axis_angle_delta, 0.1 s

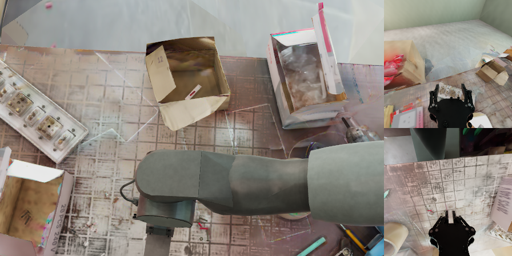R 289 38 29, 1 7 -100, 9 99 7, 12. L 471 333 212, 80 -23 -56, -26 -96 2, 70. Camera 149 -22 949, 31 3 -95, 9 -100 0

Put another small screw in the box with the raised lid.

right position: 0.1 -0.8 -0.3; rotation: -0.63 0.05 0.78 3.1; gripper: 1.1
